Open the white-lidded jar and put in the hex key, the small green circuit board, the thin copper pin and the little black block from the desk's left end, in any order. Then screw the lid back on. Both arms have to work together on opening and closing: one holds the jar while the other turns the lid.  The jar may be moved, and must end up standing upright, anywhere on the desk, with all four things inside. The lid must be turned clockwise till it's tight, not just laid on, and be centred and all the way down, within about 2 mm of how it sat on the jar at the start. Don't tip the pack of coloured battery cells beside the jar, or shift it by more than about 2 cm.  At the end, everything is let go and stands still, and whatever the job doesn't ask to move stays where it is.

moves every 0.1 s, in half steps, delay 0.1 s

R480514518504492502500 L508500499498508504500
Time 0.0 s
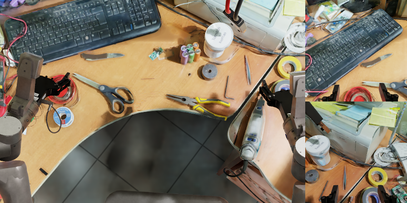C575 R586775338497557582600497506070e591769211 L442778349525559577594504467070e433767222

R462528538508482503500 L516498498497516510500
R463532534506482503500 L516498498497516510500
R465532536506484503500 L518498498497516510500
R456534541508482503500 L520500498497518510500
R454538543508480503500 L520498500497520512500
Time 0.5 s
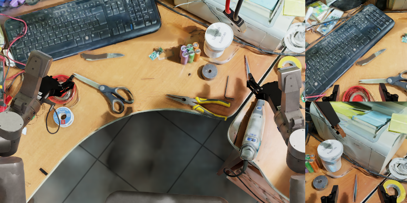C575 R577781347483551585598499520070e593769213 L446778348530563572589509455070e426764224

R471526529504486502500 L512500501499514508500
R473526529504486502500 L512498501499514508500
R458528540511482505500 L518500498495518511500
R454538545509480505500 L520498498497520512500
R471526529504486502500 L512498501499512508500
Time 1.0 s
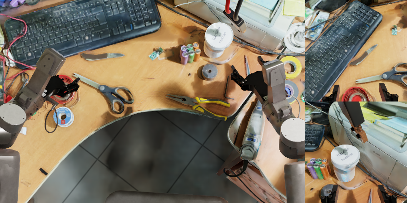C575 R567788356468543584594500535070e595769220 L450778347535567565580515442070e418759228

R471522531506486501500 L516500498497516510500
R460528540510482503500 L524498498495524515500
R471526531504488502500 L518498498497520512500
R489510513 L520498500497520514500
R496498504 L526498497494528517500
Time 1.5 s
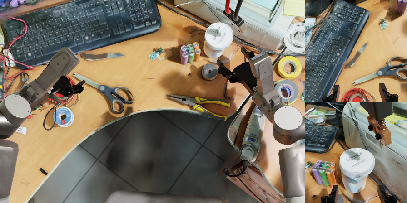C575 R559794364458539582589500546070e595768228 L455777347538573557567521429070e411753234

L530494499494532519500
L526496499496530521500
L530496499496530519500
L528496499496530519500
L516496502497518512500e477456534
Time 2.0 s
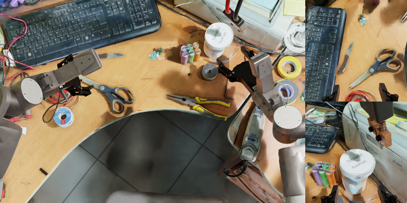C575 R559794364457538582589500546070e595768229 L463777345539582542541526413070e405744245

L514496501497514508500e479456530
L508498501497516512500
L514498501499516510500
L512498501499512508500
L514498499497512508500e490466525
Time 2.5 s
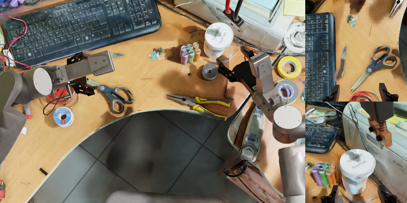C575 R559794364457538582589500546070e595768229 L467776345537586535526527407070e402736253

L516498498499514508500e489460527
L506498503499514510500
L506498501499508506500
L504498502
Le494488503
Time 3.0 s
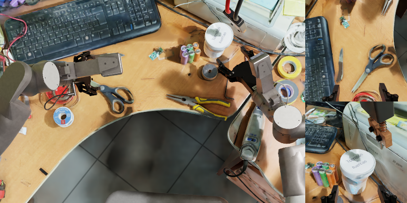C575 R559794364457538582589500546070e595768229 L469776345535589530515526405070e401731258

Le494488501
hold
hold
hold
hold
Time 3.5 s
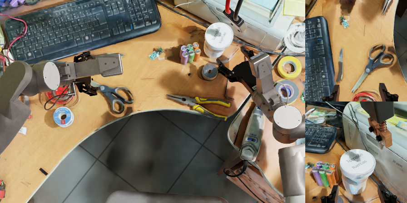C575 R559794364457538582589500546070e595768230 L469776345535589530515526405070e401730258

R490516519500498500500
R480532540500494500500
R477538547
R483534546500496500500 Le490478501
R484530536 Le488474503
